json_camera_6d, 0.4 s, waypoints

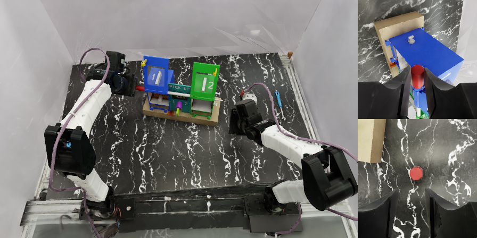R 242 34 1012, -2 -17 98, 100 4 2, 42. L -171 -123 973, 5 -5 100, 16 -99 -6, 18. Camera 967, -3 -51 -86
{"right": {"position": [0.242, 0.034, 1.012], "rotation": [0.044, -0.984, -0.173, 0.999, 0.041, 0.024], "gripper": 0.042}, "left": {"position": [-0.171, -0.123, 0.973], "rotation": [-0.986, -0.161, 0.040, 0.158, -0.986, -0.058], "gripper": 0.018}}

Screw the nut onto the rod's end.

{"right": {"position": [0.244, 0.032, 1.013], "rotation": [0.042, -0.987, -0.157, 0.997, 0.052, -0.060], "gripper": 0.043}, "left": {"position": [-0.171, -0.123, 0.973], "rotation": [-0.987, -0.155, 0.039, 0.153, -0.987, -0.057], "gripper": 0.014}}
